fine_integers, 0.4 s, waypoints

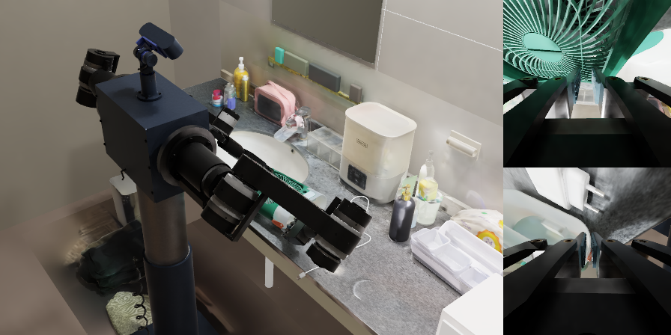R 382 -136 39, 22 76 -62, -87 -13 -47, 7. L 478 83 98, 67 4 -74, -13 99 -6, 17. Camera -590 -1270 1310, 49 67 -56, 81 -59 0
38158,-13602,3927,-18557,12866,3488,712,47783,8284,9760,-1830,24004,-157,1714

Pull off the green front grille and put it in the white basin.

37991,-13679,3747,-18615,12848,3490,0,49938,6267,12405,-1823,24007,-219,2002
